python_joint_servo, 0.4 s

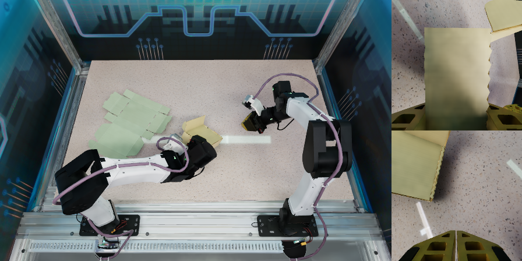R joints 2 105 71 -45 -44 -48, 356 -175 91, 11 70 -70, 84 -44 -31, 0. L joints -64 91 51 -12 -37 -111, 257 6 105, 76 -18 -63, 52 -40 75, 41. Camera -167 7 946, 50 0 -86, 0 -100 0
right.servo_j([0.034, 1.828, 1.235, -0.783, -0.764, -0.840])
right.gripper.move(0.000)
left.servo_j([-1.115, 1.591, 0.896, -0.204, -0.647, -1.943])
left.gripper.move(0.041)

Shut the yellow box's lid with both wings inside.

left.servo_j([-1.113, 1.588, 0.897, -0.197, -0.645, -1.940])
left.gripper.move(0.039)
